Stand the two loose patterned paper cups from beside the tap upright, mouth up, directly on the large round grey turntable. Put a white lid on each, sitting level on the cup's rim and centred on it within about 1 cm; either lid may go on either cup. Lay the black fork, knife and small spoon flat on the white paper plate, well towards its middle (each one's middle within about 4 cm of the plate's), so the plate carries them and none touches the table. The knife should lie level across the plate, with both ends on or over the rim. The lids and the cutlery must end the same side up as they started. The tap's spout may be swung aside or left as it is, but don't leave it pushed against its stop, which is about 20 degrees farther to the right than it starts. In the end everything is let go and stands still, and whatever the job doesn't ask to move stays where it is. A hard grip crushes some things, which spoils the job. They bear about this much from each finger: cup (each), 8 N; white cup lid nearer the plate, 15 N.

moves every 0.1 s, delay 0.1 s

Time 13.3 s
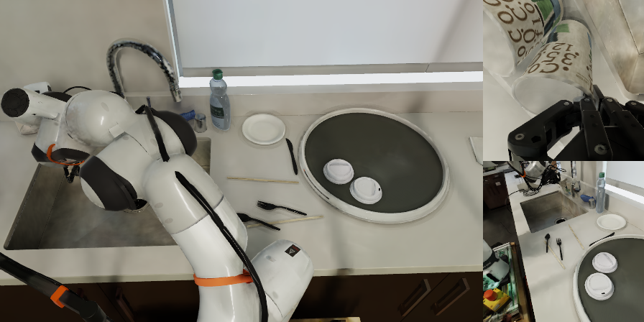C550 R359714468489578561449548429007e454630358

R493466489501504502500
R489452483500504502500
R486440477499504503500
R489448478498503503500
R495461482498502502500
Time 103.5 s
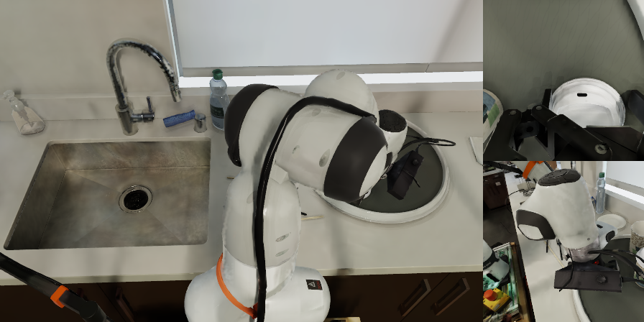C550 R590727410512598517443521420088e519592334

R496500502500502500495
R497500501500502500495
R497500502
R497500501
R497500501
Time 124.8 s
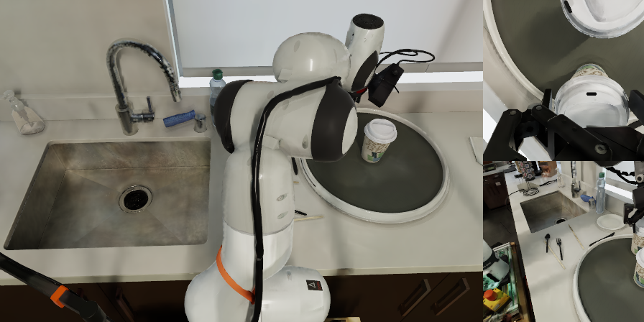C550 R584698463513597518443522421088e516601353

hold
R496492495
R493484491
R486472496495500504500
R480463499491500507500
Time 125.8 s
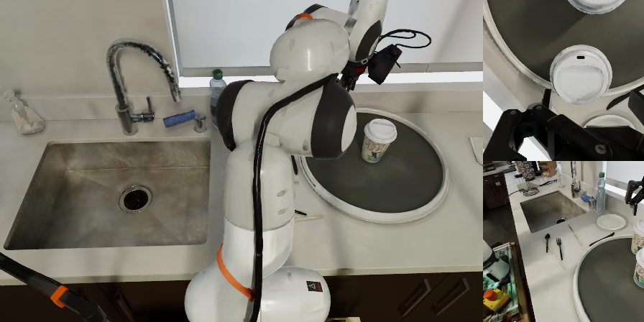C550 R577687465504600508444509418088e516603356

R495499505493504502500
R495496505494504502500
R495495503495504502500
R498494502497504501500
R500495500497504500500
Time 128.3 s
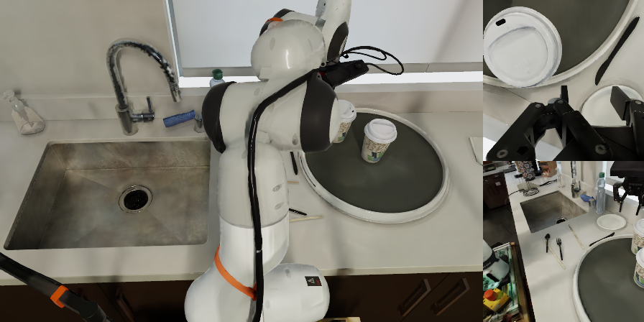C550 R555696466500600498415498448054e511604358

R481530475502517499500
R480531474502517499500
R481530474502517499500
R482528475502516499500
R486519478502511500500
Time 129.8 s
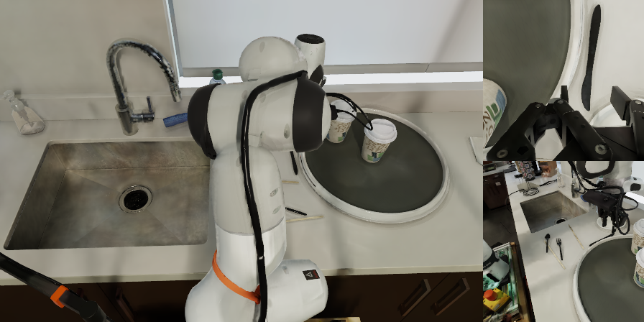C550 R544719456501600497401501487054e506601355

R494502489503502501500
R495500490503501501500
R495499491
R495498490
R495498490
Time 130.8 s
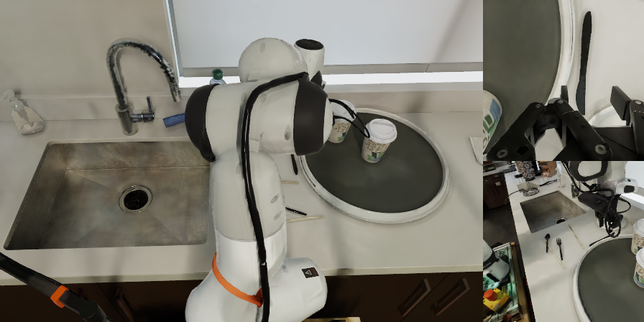C550 R542719453500600500400500490054e506599352

R501502502
R501501503
R501501503
R501501503
R501501503
R501501503
R501501503
R501501503
R501501503
R501501503
R501501502
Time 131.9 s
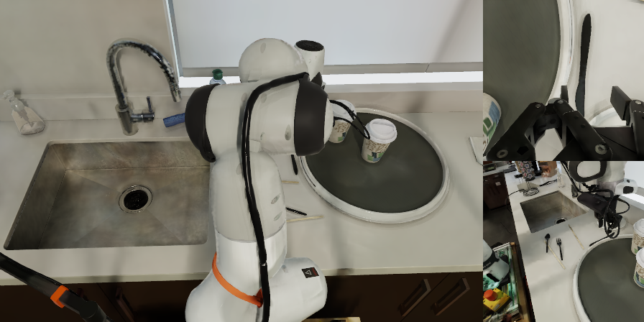C550 R542719452500600500401500490054e506599352

R501501502
hold
hold
hold
hold
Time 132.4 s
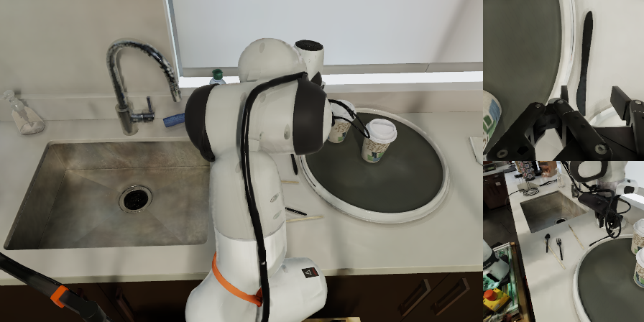C550 R542719453500600500401500490054e505599353

hold
hold
R499512501499504500467
R498525502499507500467
R499529503499507500469
R500528503500506499479
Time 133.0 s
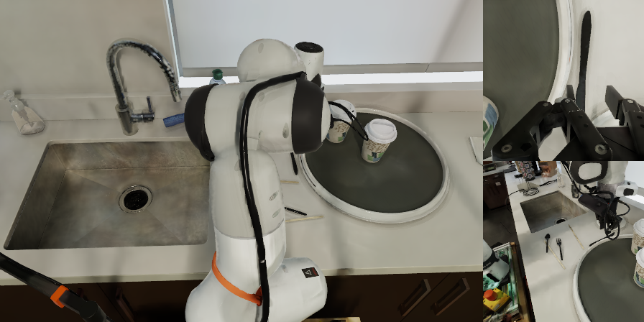C550 R541722453499600500400499492037e505600354

R501523504500504499488
R501517504501503499500
R500512503501503499500
R500509503
R500507503
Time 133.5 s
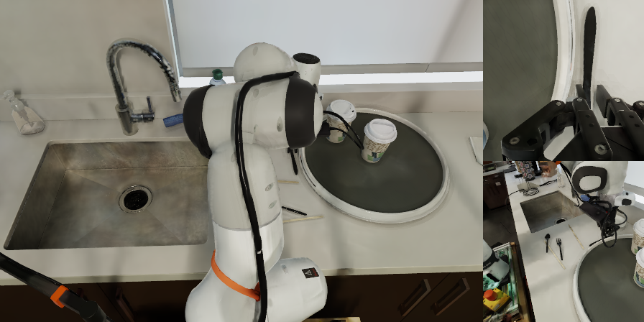C550 R541730453500600499400500494020e504604358

R500506502
R500505502
R500505502
R500505502
R500505502
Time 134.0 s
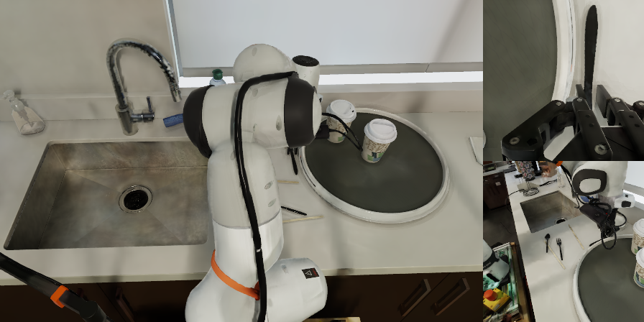C550 R541732453500600499400500494020e504604359

R500505502
R500505502
R500506502
R500507502
R500507501
R500507501
R500507501501501500479
R500507501501501500479
R499507501501501500481
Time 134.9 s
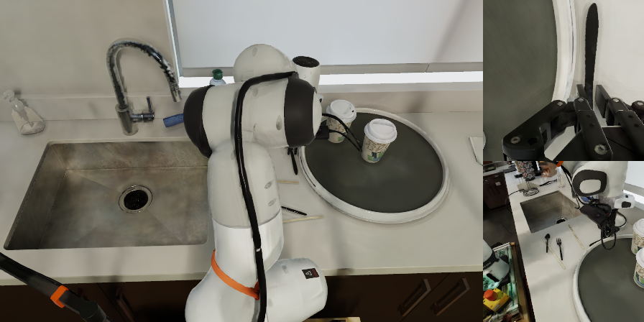C550 R542732454500600500400500495015e504605360

R498507499500501500489
R498507499500501500489
R498507499500501500489
R498507499
R498507499
R498507499
R498507499
R498507499
R498507499
R498499499
R498490499
R498474499
R498459499500502500490
R498460497499510500490
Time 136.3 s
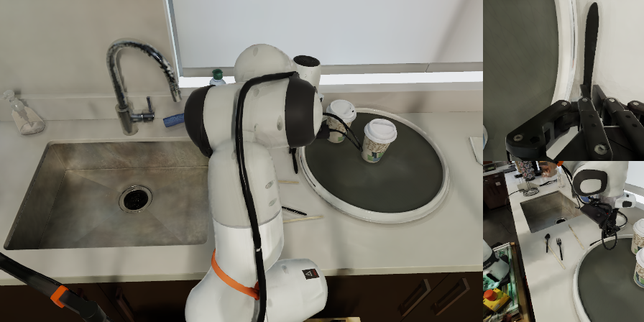C550 R542731455500600500400500495011e504604359

R498467493499518500490
R493477499498523500490
R487486505498526499490
R479491517498525499490
R474493527498523499490
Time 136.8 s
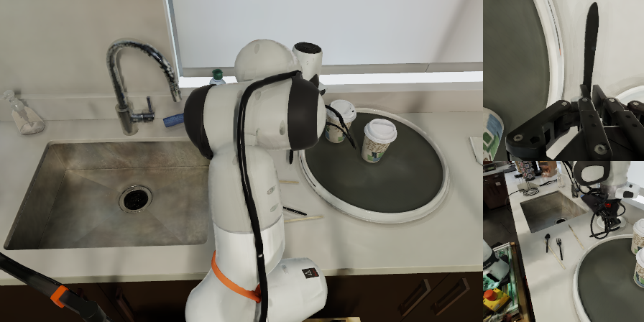C550 R540723458499600502401498516011e504603357

R474495532497521499490
R474497537497520499490
R476498537497520499490
R478498535498518499490
R483498528498515499490
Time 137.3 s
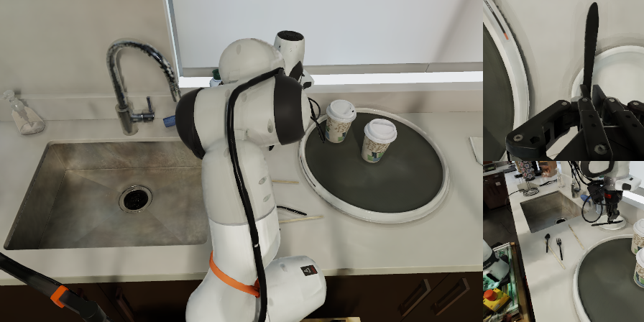C550 R530721469499600502408498538011e500607362

R487501522498513499490
R490504517498511499490
R492506514498509499490
R492506511498508499490
R493504509498507500490
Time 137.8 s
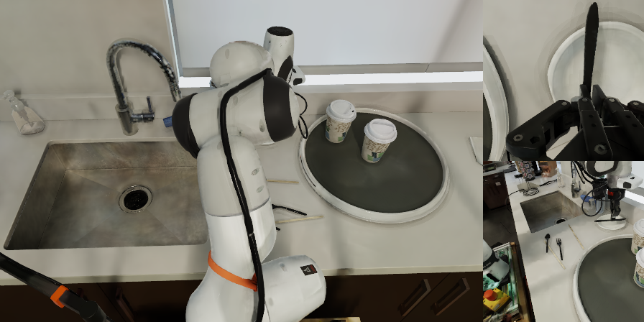C550 R525724477500600502413499549011e497613368

R493502508498507500490
R494501507498507500490
R494500507498506500490
R494500506498506500490
R496499504498505500490
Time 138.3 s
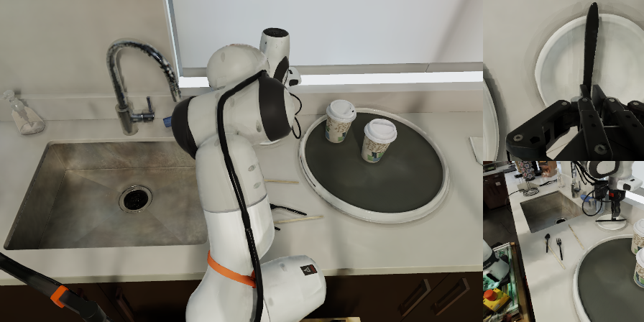C550 R523726480500600501415499553011e496616371

R498497502499505500490
R499496501499504500490
R499495500499504500490
R499494500499503500490
R499494500499503500490
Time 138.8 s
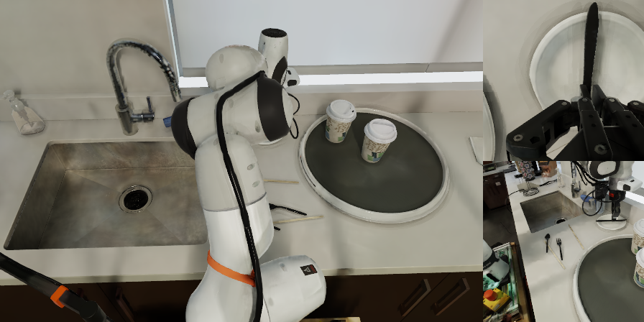C550 R522727481500600501416499554011e495618372

R500495499
R500496499
R501498498
R502499498
R502499498
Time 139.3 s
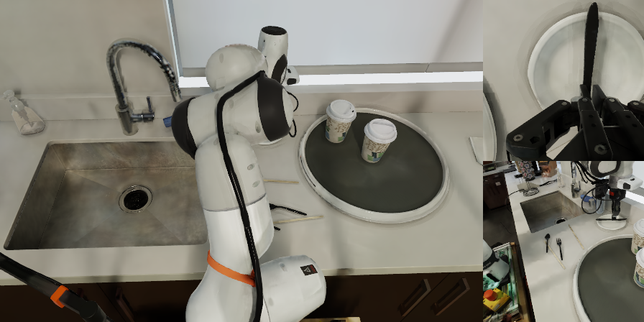C550 R522726481499600500417499556011e495618372

R501500498
R501499499
hold
hold
hold
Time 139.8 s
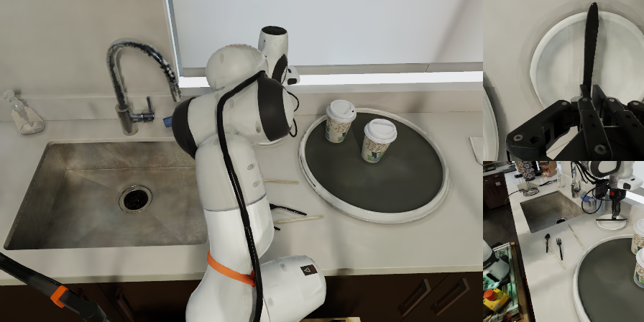C550 R522726481500600500417500556011e496618372

hold
R499504502
R498508505
R499510505
R500511505
R502509505500500500514
R502507506500500500508
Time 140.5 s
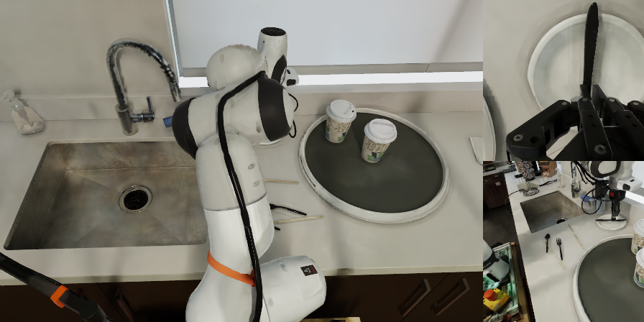C550 R522727481500600499417500556011e496618372

R502505506501500500508
R501505505
R501505505
R500504504
R500504504
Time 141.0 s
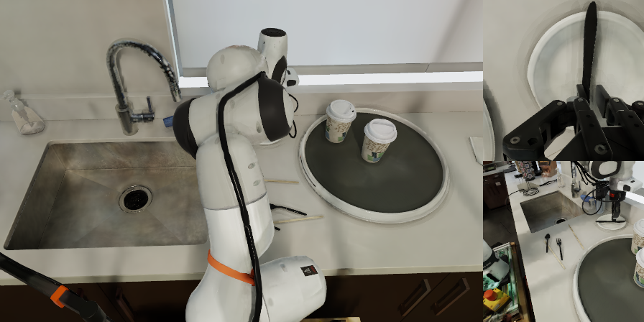C550 R522728481500600499417500556019e496619373

R500502503
R500501503
R500500502
hold
hold
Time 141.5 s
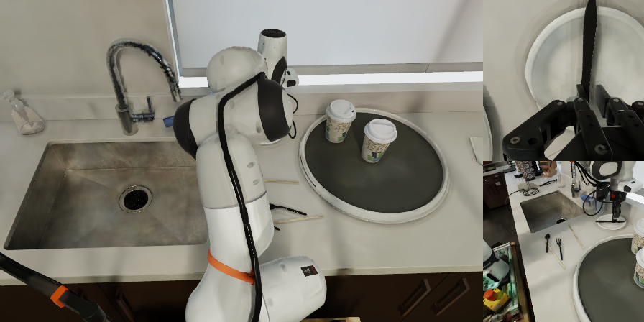C550 R522729482500600499417500556019e496620373

R500495500
R500490500
R500479499
R500469498
R501472480499506500535
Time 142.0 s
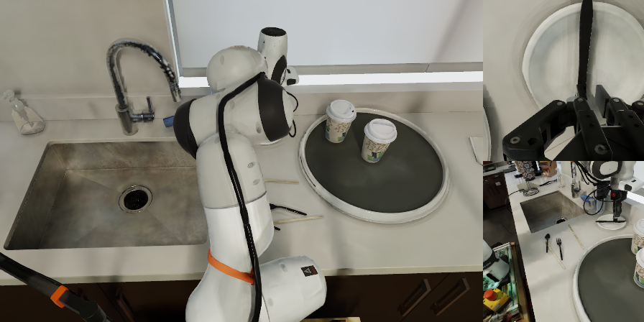C550 R522727484500600501417499556019e496619373

R503477462498512500535
R504485451497514499532
R503491440496516499523
R502493435497518499515
R501494437498517499506
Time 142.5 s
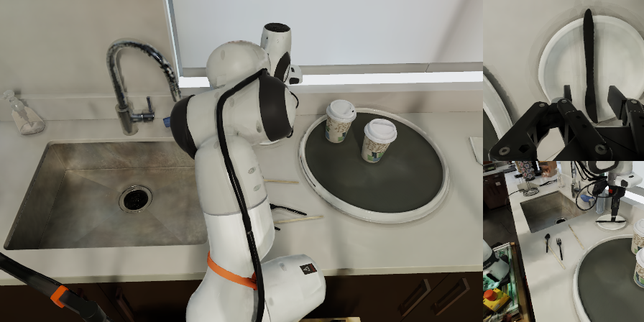C550 R524722477500600501426499567051e496613368

R501494434499518500500
R501494432499519500500
R500495435499517501500
R499495433499518501500
R499496432500519501500
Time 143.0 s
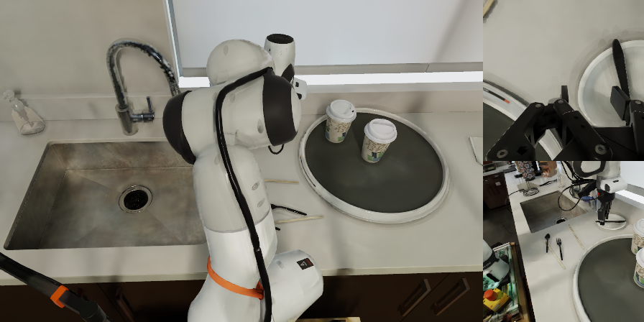C550 R526721461501600500443501582054e496604357

R498496438500517501500
R496497436500518502500
R495497434500519502500
R495498439500516502500
R494499437500517503500
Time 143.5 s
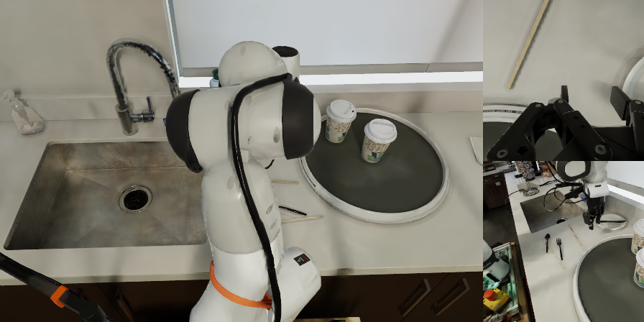C550 R529720445503600500463501593054e501596345

R493499436500518504500
R492500441500516504500
R491500439500516504500
R490501437501517504500
R490501442501516504500
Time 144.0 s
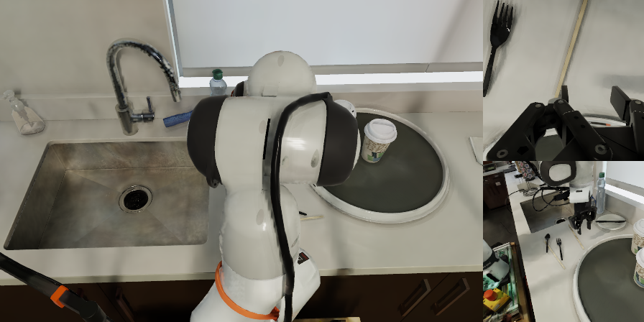C550 R531719429504600499485501599054e510590331

R490501440501517504500
R489501441501516505500
R488501444501515504500
R487501455501510504500
R486501460501508503500
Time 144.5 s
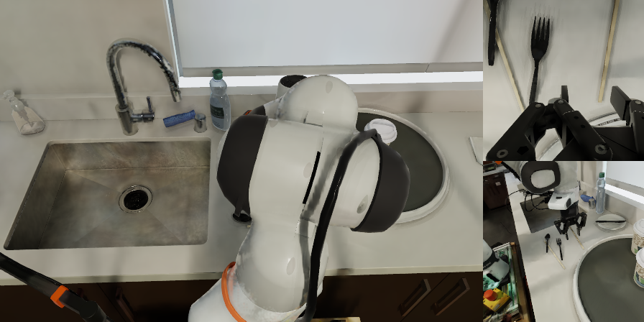C550 R533719414503600499507501600054e520588316

R487501463501507503500
R488503465500507502500
R488503466500506502500
R489504469499505502500
R489504471499504502500
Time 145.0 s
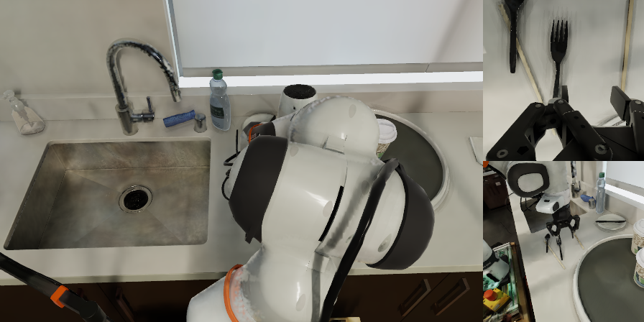C550 R533718406501600501517499599054e523589307

R489504473499503501500
R489504473499503501500
R489503473499503501500
R489503475
R489503478
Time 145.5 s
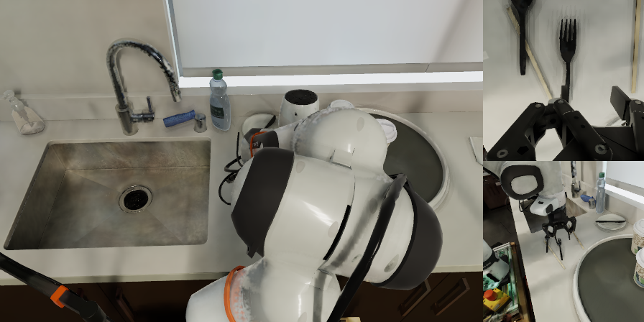C550 R533718403501600501523498597054e524589302

R489504480
R489504482
R489505483
R490504485
R493502490
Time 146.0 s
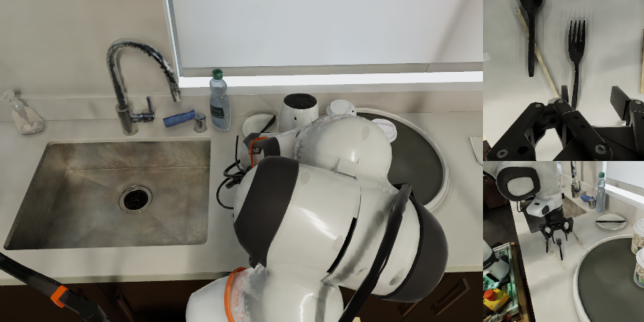C550 R531719399501600501523499597054e525590299

R496500495
hold
hold
R502500502
R502501501
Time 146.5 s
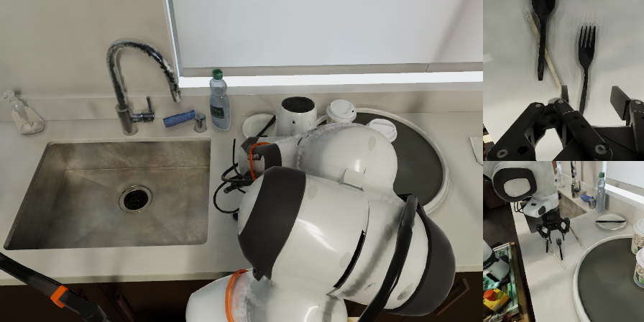C550 R529719397500600500523500597054e526590296

R502501501
R502501501
R502501501
R502501501
R502501501
R502501501
R502501501
R502501501
R502501502
R502500502
R502500502
R501500502
hold
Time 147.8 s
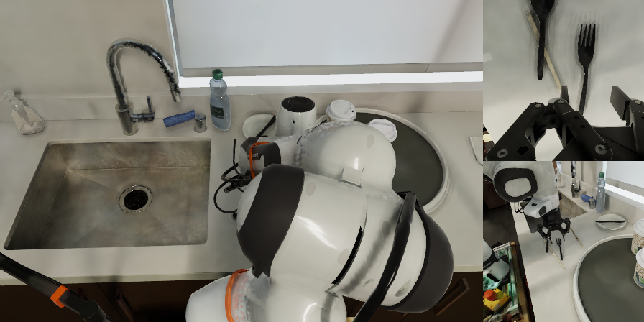C550 R530719397500600500523500597054e526590297

hold
hold
hold
R498515501500499501472
R498530501500498501472
R497529502500498501475
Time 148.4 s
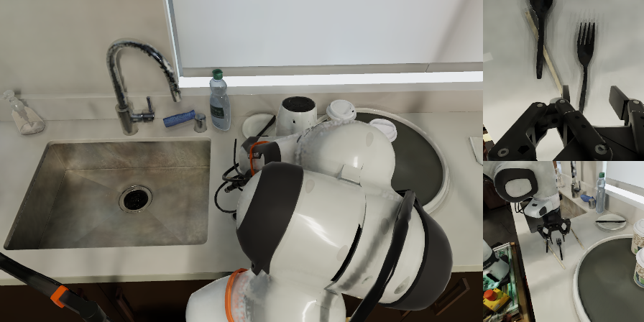C550 R531720397500600500523500597046e525590299

R496529500500497501484
R495526500500497501493
R494521500
R494517500
R494514499501498502500
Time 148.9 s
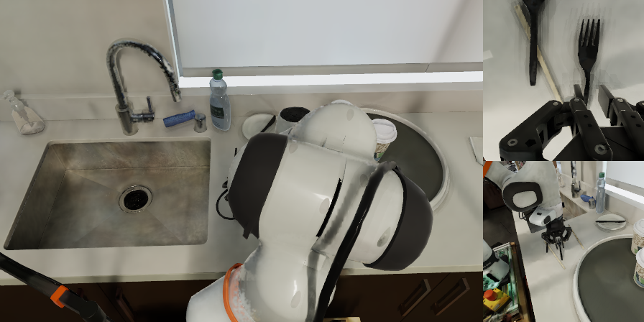C550 R531729398502600498523501597026e523588308

R494512499502498502500
R494509499502498502500
R493507499502498503500
R493505499502498503474
R493503499502498503474
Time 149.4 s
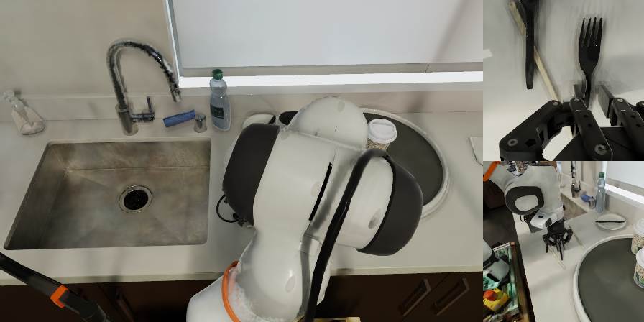C550 R531731398502600498523501597024e521588312

R493503498502498503477
R493503498502498503486
R493502498501499502494
R494502497501499502494
R494502497501499501494
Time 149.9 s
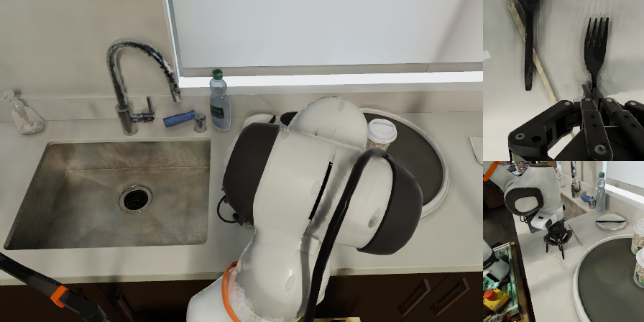C550 R531732398501600500522500598006e521588312

R495502497
R495502496
R496502496
R496502495
R496502495
R496502495
R496497495
R496492495
R496476498499497501494
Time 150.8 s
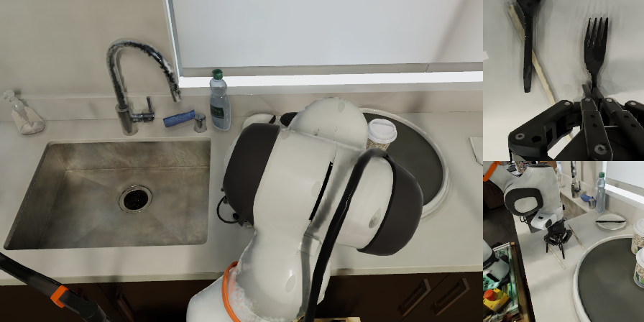C550 R531732399501600501521499598006e522588311

R497461501499494501494
R499455509499487500494
R502454516500481500494
R505461522500477499494
R505469525500475498494
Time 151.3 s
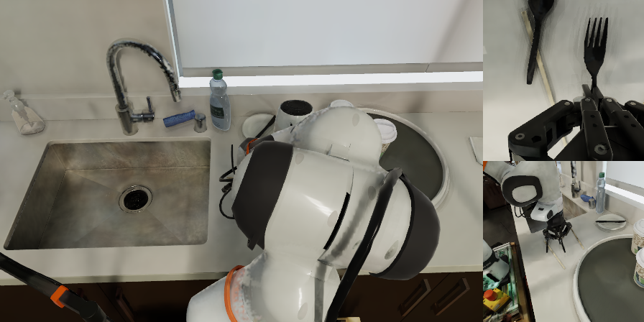C550 R529723401499600501508499600006e524589305

R503478533499476498494
R503485541498477498494
R505491536497482498494
R507496541496484497494
R507499545496485496494
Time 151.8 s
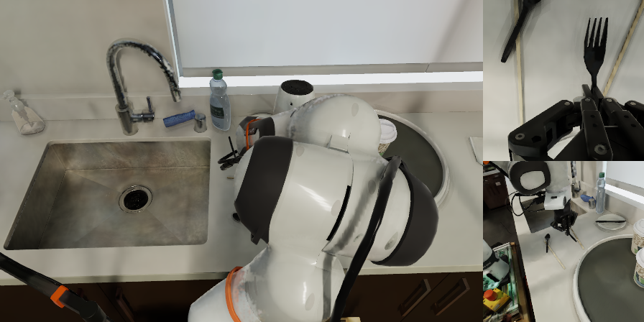C550 R527716412497600504479496598006e524589309

R507500550496484496494
R507501555497483495494
R507502557497483495494
R507503557497483495494
R506503557497483495494
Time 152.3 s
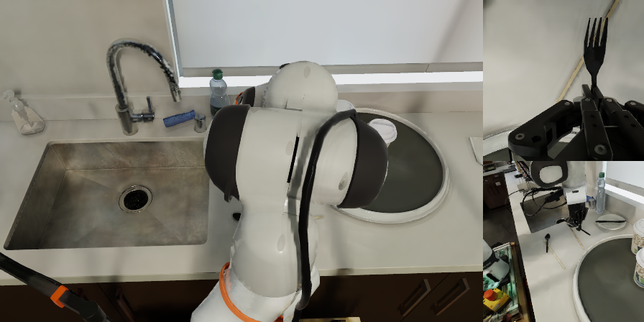C550 R526717428496600503460495592006e514589326

R505503557496483495494
R503503556496483496494
R500503557496482496494
R500504556496482497494
R500505555496483498494
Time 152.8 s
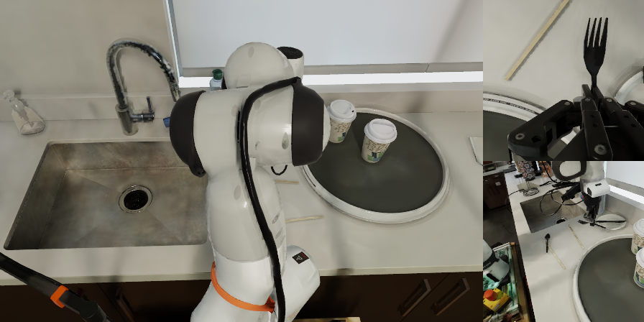C550 R527718447499600504441496581006e502595343

R500505555496483498494
R500505554496483499494
R499505551496485499494
R499505542496488500494
R499509535496491500494
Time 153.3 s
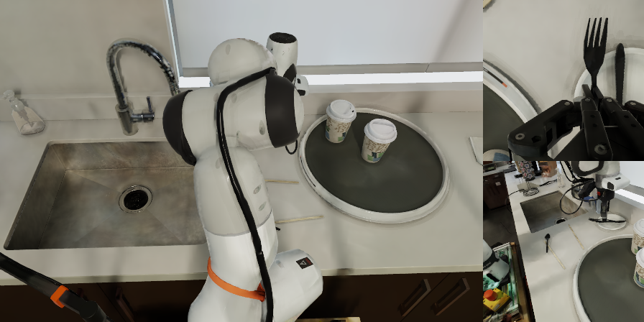C550 R526719464500600503426498567006e496603357

R499511528496492500494
R499512523497494501494
R498511519497495501494
R498509516497496501494
R497507515497497501494
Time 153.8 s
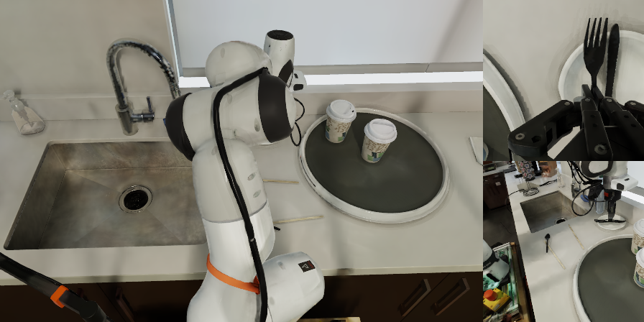C550 R526723472501600502420500560006e495610365

R497505514497497501494
R497505513497497502494
R497505513498497502494
R498504510498498502494
R498503508498499502494
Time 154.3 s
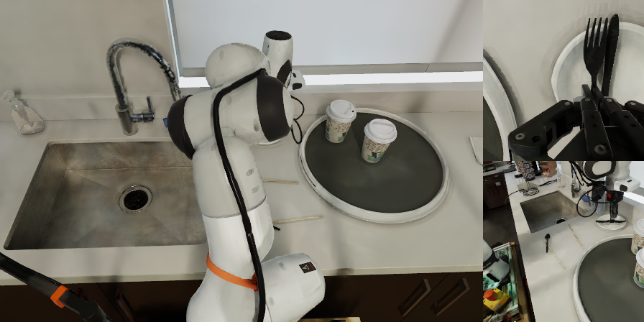C550 R526725475502600502418500557006e495613368

R497501506
R497500505
R497499505
R497499505
R498499504
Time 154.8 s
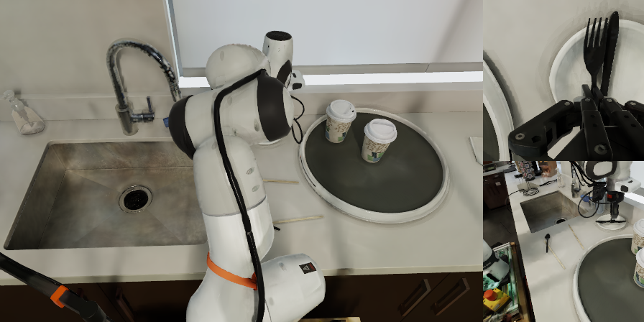C550 R526726476501600502417500556006e495614369

R500500503
hold
hold
hold
hold
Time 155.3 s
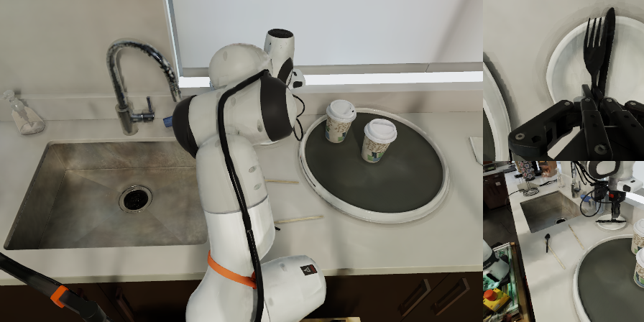C550 R526726477499600500417499556006e496615370

hold
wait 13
R499503499
R499508498
R499509498
R500511499
